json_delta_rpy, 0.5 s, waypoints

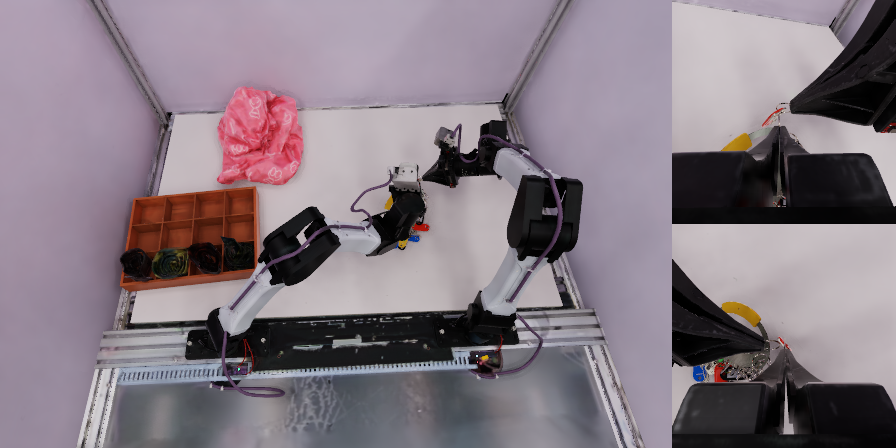R 402 -225 104, 30 84 -45, 94 -34 -2, 2. L 376 -194 92, 92 -37 -15, -31 -90 32, 2. Camera -177 47 947, 47 -2 -89, -5 -100 0

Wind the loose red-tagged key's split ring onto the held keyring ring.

{"right": {"position": {"x": -0.2, "y": 2.2, "z": 0.6}, "rotation": {"roll": 0.3, "pitch": 0.1, "yaw": 0.2}, "grip": 0.00}, "left": {"position": {"x": -0.1, "y": -0.5, "z": -1.1}, "rotation": {"roll": -3.0, "pitch": 1.3, "yaw": -0.5}, "grip": 0.00}}
